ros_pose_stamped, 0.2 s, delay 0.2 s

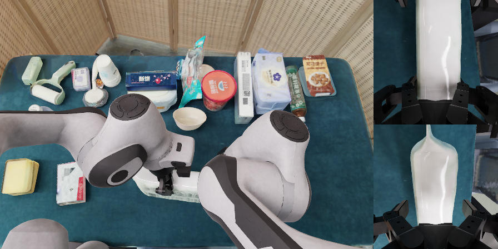R 259 -68 164, -19 23 -95, -98 -1 20, 85. L 260 47 142, -22 -24 -95, -98 1 22, 48. Camera 156 10 852, 36 2 -93, 13 -99 2
right_pose: {position: {x: 0.2592, y: -0.0683, z: 0.1644}, orientation: {x: -0.695, y: 0.703, z: 0.152, w: 0.013}}
right_gripper: {position: 0.0849}
left_pose: {position: {x: 0.2603, y: 0.0466, z: 0.1418}, orientation: {x: 0.702, y: -0.693, z: 0.006, w: 0.162}}
left_gripper: {position: 0.0477}

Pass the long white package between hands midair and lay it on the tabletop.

right_pose: {position: {x: 0.2571, y: -0.0631, z: 0.1390}, orientation: {x: -0.698, y: 0.698, z: 0.160, w: 0.011}}
left_pose: {position: {x: 0.2603, y: 0.0466, z: 0.1418}, orientation: {x: 0.702, y: -0.694, z: 0.005, w: 0.162}}
left_gripper: {position: 0.0079}
